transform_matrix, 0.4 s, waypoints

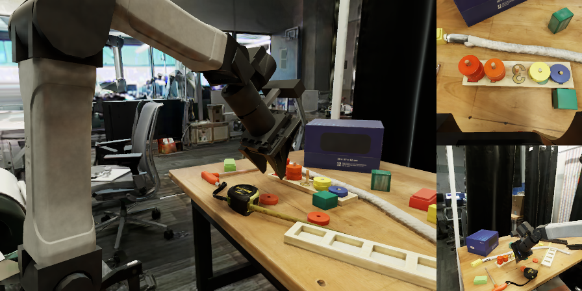R 416 89 59, 65 1 -76, 1 -100 0, 49. Camera 14 -326 234, 54 82 -20, 83 -55 -2
matrix: 0.758 0.010 0.652 0.416 0.007 -1.000 0.008 0.089 0.652 -0.001 -0.758 0.059; gripper: 0.049

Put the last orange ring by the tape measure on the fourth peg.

matrix: 0.701 -0.208 0.683 0.395 -0.176 -0.977 -0.117 0.075 0.691 -0.038 -0.721 0.050
